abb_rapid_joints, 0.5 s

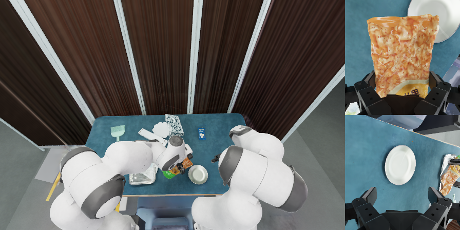R joints -17 -3 -18 -151 34 116 72, 316 -334 143, -3 66 -75, -6 75 66, 85. L joints -25 2 -22 -147 0 151 -28, 313 -84 121, 1 -3 -100, -89 -45 0, 81. Camera -95 -58 1118, 65 0 -76, -4 -100 -3
T_ROB_R: MoveAbsJ [-16.8,-3.0,-18.1,-150.8,34.5,115.5,72.2], vmax, fine, tool0;
T_ROB_R: g_MoveTo 84.7;
T_ROB_L: MoveAbsJ [-24.8,2.1,-22.0,-147.2,0.0,151.1,-28.2], vmax, fine, tool0;
T_ROB_L: g_MoveTo 80.6;

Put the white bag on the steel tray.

T_ROB_R: MoveAbsJ [-23.7,4.8,-24.7,-142.9,29.9,109.8,66.1], vmax, fine, tool0;
T_ROB_R: g_MoveTo 84.8;
T_ROB_L: MoveAbsJ [-35.8,24.1,-20.2,-125.5,12.8,147.4,-46.2], vmax, fine, tool0;
T_ROB_L: g_MoveTo 68.0;
